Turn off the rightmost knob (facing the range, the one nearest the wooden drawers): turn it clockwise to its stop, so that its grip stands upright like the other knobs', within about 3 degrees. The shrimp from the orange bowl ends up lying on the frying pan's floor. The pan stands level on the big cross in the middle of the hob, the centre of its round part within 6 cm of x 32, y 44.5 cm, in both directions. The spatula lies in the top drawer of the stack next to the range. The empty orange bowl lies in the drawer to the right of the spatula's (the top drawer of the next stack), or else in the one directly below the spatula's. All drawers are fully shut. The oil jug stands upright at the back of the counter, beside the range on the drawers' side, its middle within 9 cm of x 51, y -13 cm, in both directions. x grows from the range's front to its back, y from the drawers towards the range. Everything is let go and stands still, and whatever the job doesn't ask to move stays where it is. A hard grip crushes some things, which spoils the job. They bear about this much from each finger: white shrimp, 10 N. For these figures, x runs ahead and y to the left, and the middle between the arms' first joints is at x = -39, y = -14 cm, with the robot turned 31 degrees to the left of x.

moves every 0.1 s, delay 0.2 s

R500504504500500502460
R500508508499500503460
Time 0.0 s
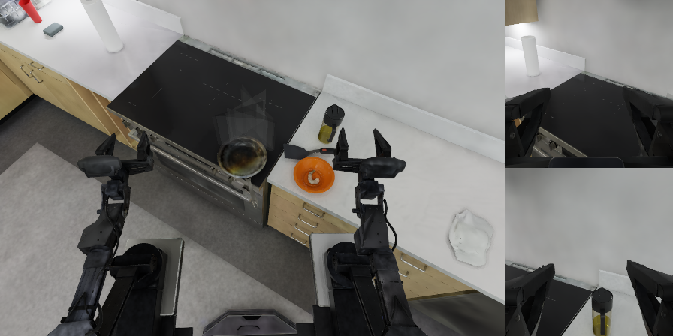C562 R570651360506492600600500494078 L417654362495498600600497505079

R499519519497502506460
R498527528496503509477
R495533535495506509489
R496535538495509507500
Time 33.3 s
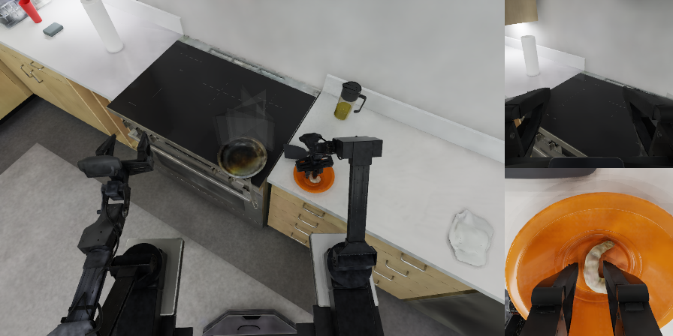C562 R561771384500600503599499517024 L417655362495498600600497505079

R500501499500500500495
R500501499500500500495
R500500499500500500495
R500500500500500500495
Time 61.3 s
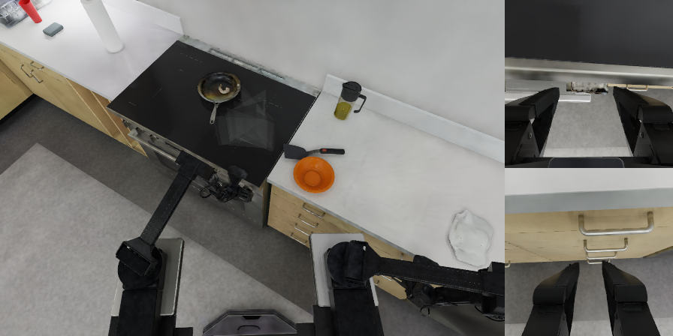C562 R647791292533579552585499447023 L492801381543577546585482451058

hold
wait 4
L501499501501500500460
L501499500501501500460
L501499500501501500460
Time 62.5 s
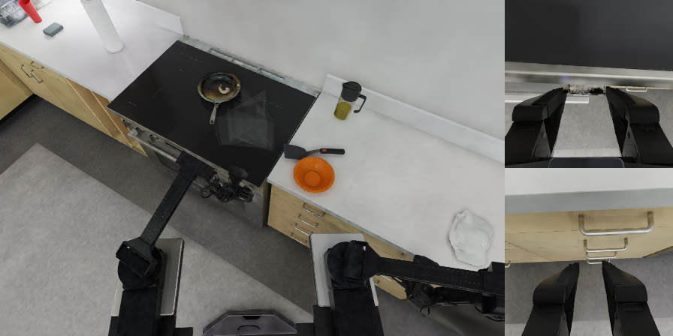C562 R647791292533579552585499447023 L493801381543577547585482450042

L500500501503500504490
L499500500506500510490
L499500501508500513490
L498500501508498515490
L499500500508498515490
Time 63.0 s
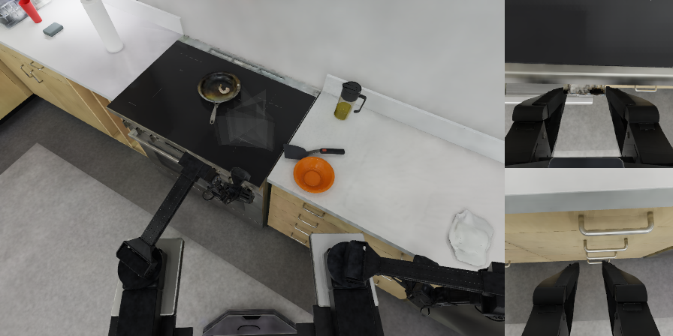C562 R647791292533579552585499447023 L492801382536578552585495448042

L498500500506498512490
L500500500504498508490
L500500500502498504462
L500502498500499501478
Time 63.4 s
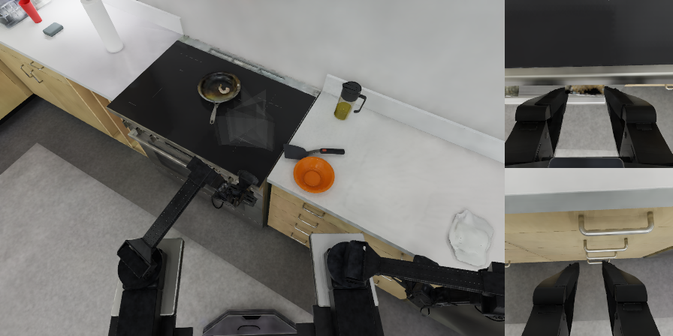C562 R647791292533579552585499447023 L492800382524577559585513449023

L500503498499500501487
L500503498500500501487
L500502498500500501518
L500503498500500500518
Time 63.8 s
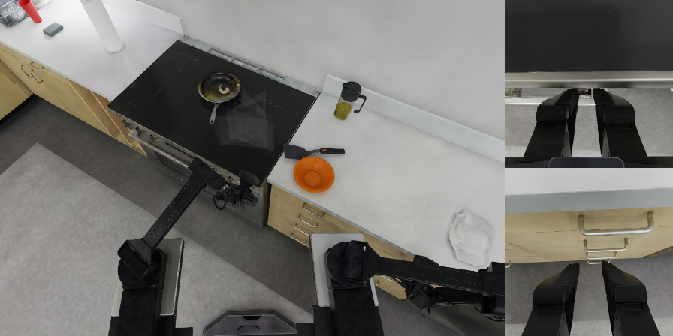C562 R647791292533579552585499447023 L492800382522577560586514450014

L499503498499500500515
L500502498
hold
hold
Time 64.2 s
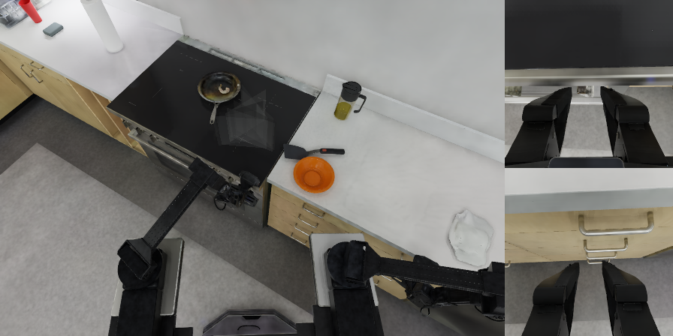C562 R647791292533579552585499447023 L492800382522577559585514450031

hold
hold
hold
R501500506 L497496494
R502501512 L495491490499500498500
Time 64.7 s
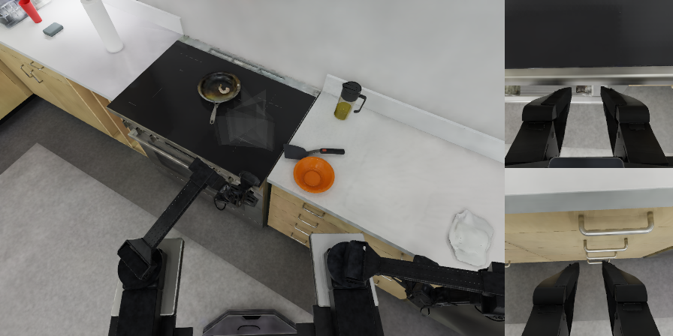C562 R647791292533579552585499447023 L492800382522578559585514450031

R505504522 L489482482498500497500
R506506530 L488472480499501495500
R506511529 L480467484501501494500
R507514523 L473467486502501493500
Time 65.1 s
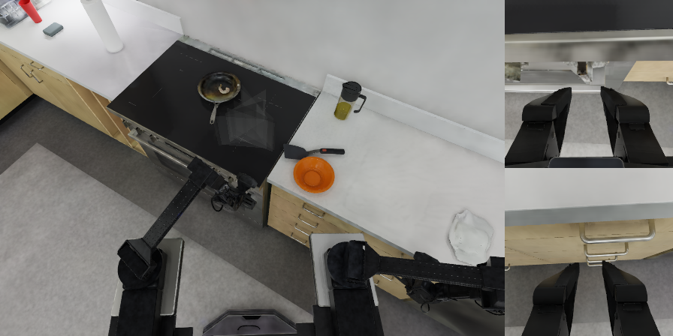C562 R648791297534579552585499447023 L489797376524578557586510450031

R507517518 L460466497505500491500
R508518515 L450466504507500490500
R506517514 L457473506506500491500
R506516512 L468480504504500494500
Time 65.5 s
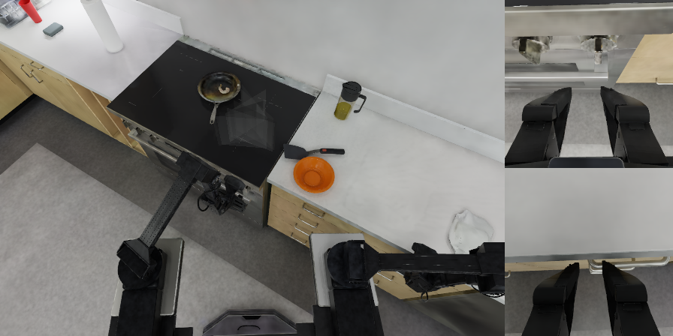C562 R651796304534579552585499447023 L478788373533573560586503449031

R503511508 L485487500502501497500
R501506504 L494492498
R500504503 L497495498
R500503503 L496495500
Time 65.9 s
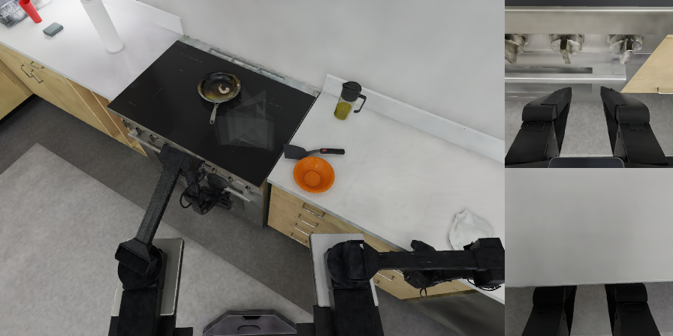C562 R652799307534578552585499447023 L471784374537569562586500448031

R499504502 L497495500
R500503502 L496495500
R499502502 L496497500
R499501502 L498498501
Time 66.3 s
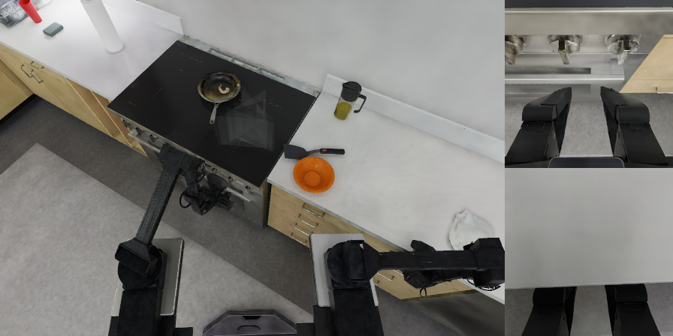C562 R652799307534579552585499447023 L471783374537569562586500448031

hold
hold
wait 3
R501500501500500500477
R500500501500500500477
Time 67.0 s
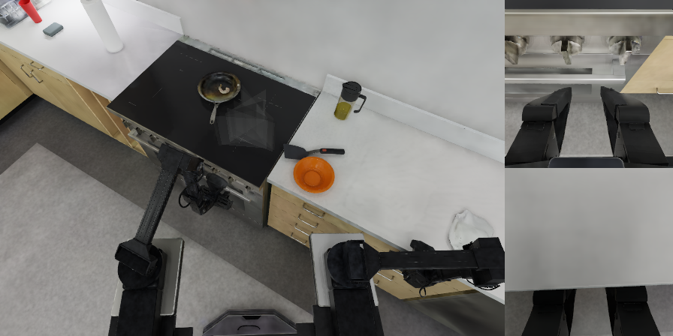C562 R652799307533579552585499447023 L470783374537569562586500449031

R500500501501500500488
R499500501500500500492
R498500502500500500492
R499500501500500500492
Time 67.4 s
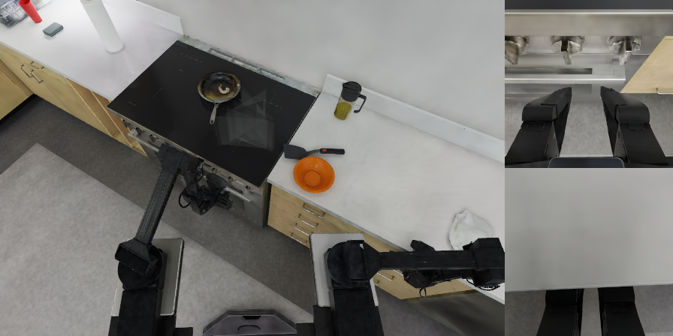C562 R653800307534578552585499447009 L470783374537569562586500449031

R494500494500499501492
R491500488500500502492
R481500471498500505492
R473500456497501507492
R466500445495502508493
R463501441495502509493
R462501441494502508493
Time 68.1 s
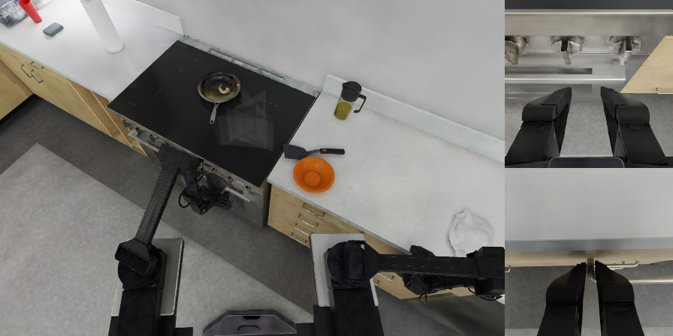C562 R647800298529581551586501449008 L470783374537569562586500449031

R463500441494502507493
R463500441494502507493
R463501441494502507493
R463501441494502507493
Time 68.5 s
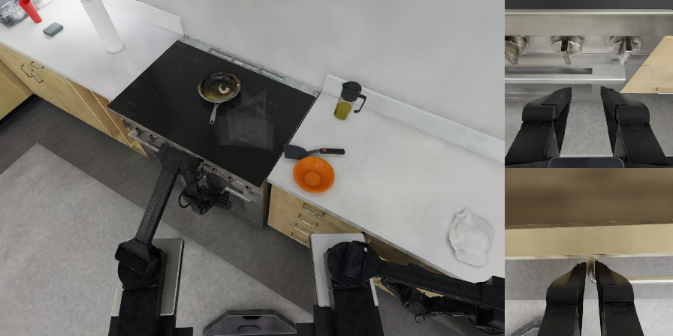C562 R636800280523585547586505449008 L470783374537569562586500449031

R463500442493502507493
R463500442493502506493
R463500444494501506493
R470500454495501505493
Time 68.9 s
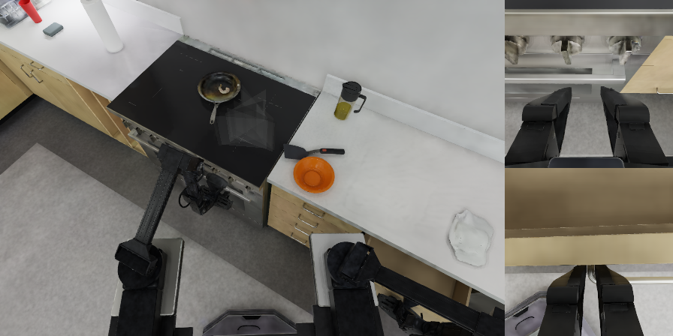C562 R626800262517590541585507449008 L470783374537569562586500449031

R476500465496501503493
R485500479497501502493
R490500488
R492500493
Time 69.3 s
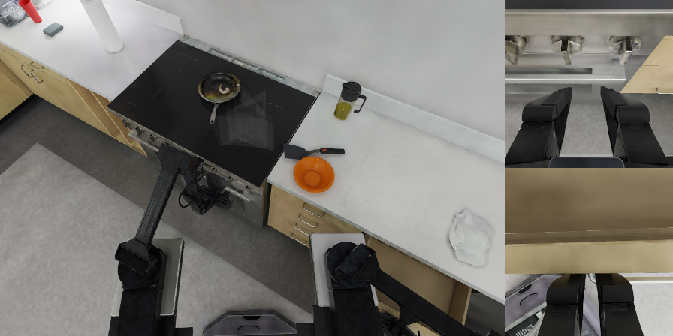C562 R619800250513592537585509449008 L470783374537569562586500449031

R493500494
R493501494499502501523
R493500494499502500523
R494500495500502500517
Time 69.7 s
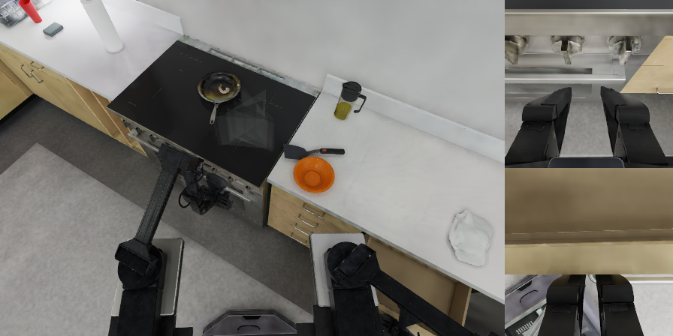C562 R618800250512592537585509449012 L470783374537569562586500449031

R498500497
R499500498
hold
hold
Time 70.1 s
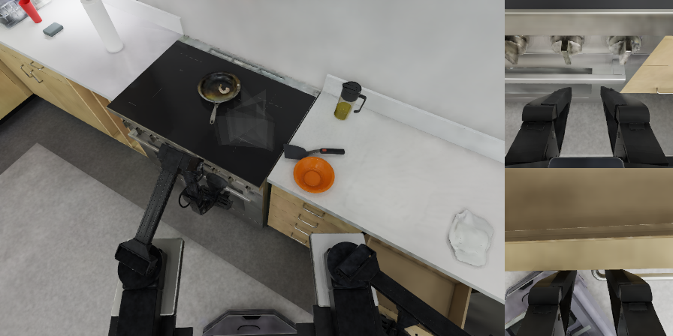C562 R617800249513592537585509448029 L470783374537569562586500449031

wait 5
R499492498
R497485496
R497465493
R496449492
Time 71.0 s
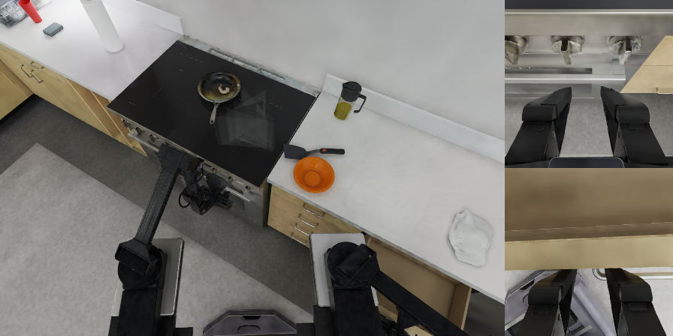C562 R616799248513592537584510447029 L470783374537569562586500449031

R499440499
R500438508500497499500
R503451521502506500500
R505464529504515501500
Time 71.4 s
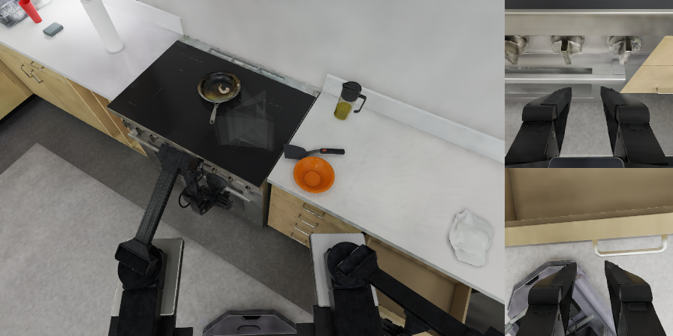C562 R615780245514592535583509444029 L470783374537569562586500449031

R508471548508525503500
R511471562510530504500
R512470573509529505500
R512469575507526505500
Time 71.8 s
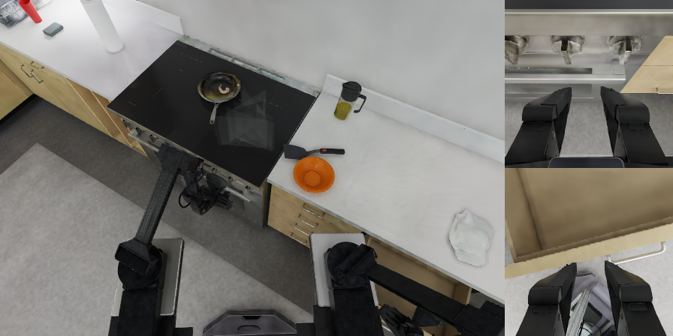C562 R617769258522590537564516425029 L470783374537569562586500449031

R511470572504519504500
R509473567502514502500
R507475562501509499500
R506477558501506497500
